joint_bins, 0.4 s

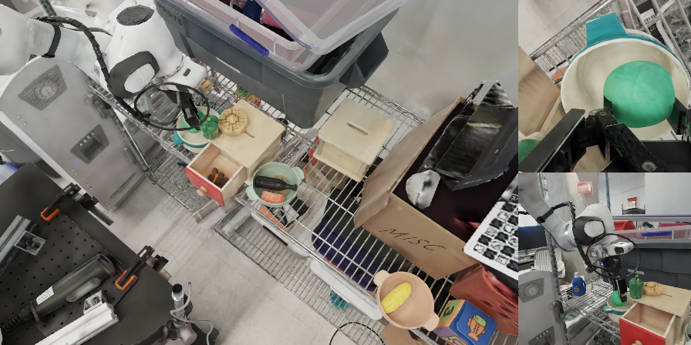R joints 32 52 -28 -96 22 147 29, 698 55 71, 11 -15 -98, 53 85 -7, 53. Camera 365 -455 891, 34 30 -89, 64 -77 -1

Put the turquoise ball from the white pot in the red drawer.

127 127 130 127 126 129 129 36
